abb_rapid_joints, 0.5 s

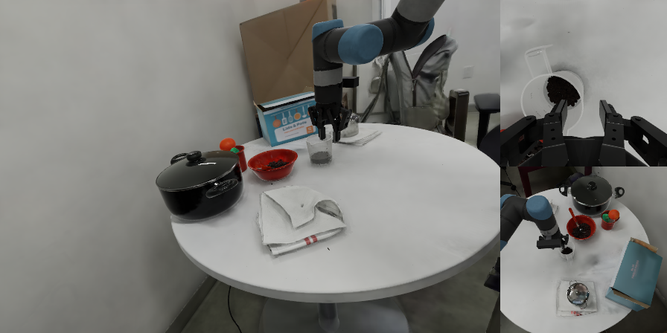R joints -205 -51 97 -141 -88 67, 654 -152 100, 8 0 -100, -100 3 -8, 40. Camera 221 449 361, 76 -51 -40, -62 -75 -22
MoveAbsJ [-205.4,-50.6,97.4,-141.2,-88.1,66.6], vmax, fine, tool0;
g_MoveTo 39.8;

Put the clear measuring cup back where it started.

MoveAbsJ [-205.7,-54.2,98.0,-138.2,-87.9,66.2], vmax, fine, tool0;
g_MoveTo 85.0;
